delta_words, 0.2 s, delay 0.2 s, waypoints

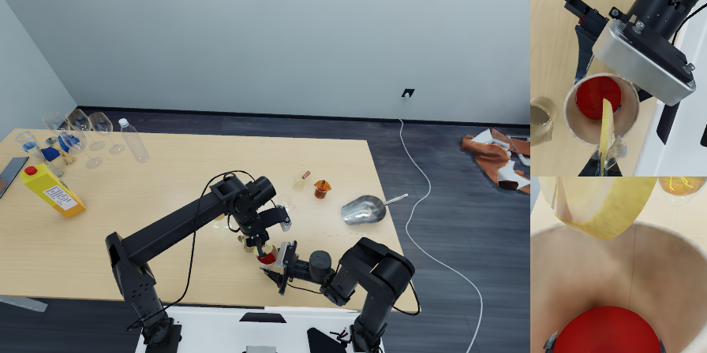R 15 800 284, -93 19 31, 32 1 95, 59. L 1 671 288, 31 94 -11, 25 -20 -95, 5. Camera 872, 1 78 62, 100 -1 0

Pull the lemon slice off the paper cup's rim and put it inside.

R right 0 tipaway 0 close 3 L right 15 down 55 tipaway 6 ccw 3 tipleft 7 close 3
